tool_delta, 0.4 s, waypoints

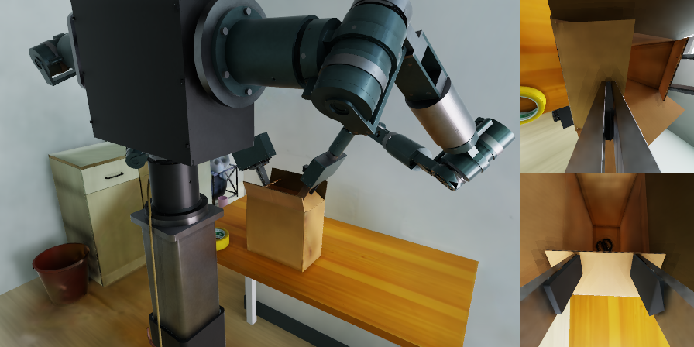R 148 431 1002, -39 87 30, 60 0 80, 50. L 19 432 1097, 40 86 -31, 69 -51 -52, 0. Base. Camera 685, 0 34 94, 100 0 0

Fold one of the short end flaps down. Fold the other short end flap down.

R513500517 L500511520 B500500500
